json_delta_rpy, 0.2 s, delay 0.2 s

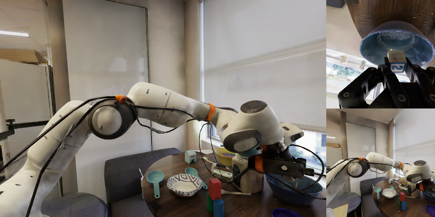R 835 -246 108, 65 2 -76, -23 96 -17, 31. Camera 172 -563 407, 43 90 -8, 90 -43 -2

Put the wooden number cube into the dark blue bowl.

{"arm": {"position": {"x": 7.7, "y": 0.5, "z": -17.8}, "rotation": {"roll": 0.0, "pitch": -0.2, "yaw": -0.1}, "grip": 0.00}}
